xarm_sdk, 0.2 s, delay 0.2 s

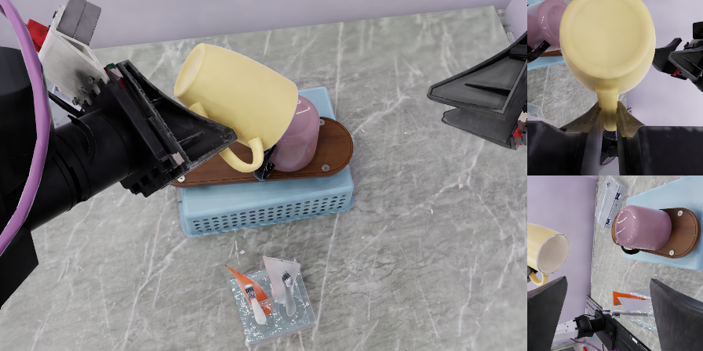R 368 -224 319, 67 66 -34, 8 -52 -85, 79. L 339 31 363, 58 -70 -42, -9 -57 82, 13. Camera 134 15 743, 38 -6 -92, -14 -99 0
right.set_servo_cartesian([368.2, -224.0, 318.6, -111.8, -23.5, -35.9])
right.set_gripper_position(763)
left.set_servo_cartesian([338.5, 30.9, 363.3, 117.3, -23.5, 28.3])
left.set_gripper_position(122)

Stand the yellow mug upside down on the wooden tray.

right.set_servo_cartesian([368.9, -228.2, 313.0, -113.9, -24.0, -35.3])
right.set_gripper_position(771)
left.set_servo_cartesian([342.8, 50.9, 348.0, 132.7, -38.0, 8.8])
left.set_gripper_position(0)
